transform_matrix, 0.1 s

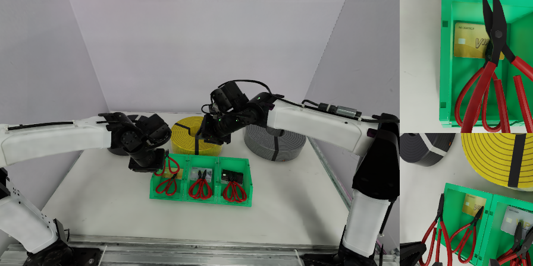R 313 6 229, 35 58 -74, 14 -81 -57, 32. L 245 164 144, 33 -9 -94, -3 -100 8, 8. Camera -170 7 662, 76 1 -65, 2 -100 1
right matrix: 0.927 0.143 0.347 0.313 -0.091 -0.810 0.579 0.006 0.364 -0.568 -0.738 0.229; gripper: 0.032
left matrix: 0.943 -0.035 0.331 0.245 -0.006 -0.996 -0.086 0.164 0.333 0.079 -0.940 0.144; gripper: 0.008

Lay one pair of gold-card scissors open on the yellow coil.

right matrix: 0.918 0.138 0.371 0.317 -0.111 -0.809 0.577 0.006 0.380 -0.571 -0.727 0.233; gripper: 0.031
left matrix: 0.901 -0.071 0.429 0.273 -0.002 -0.987 -0.159 0.152 0.435 0.142 -0.889 0.184; gripper: 0.000
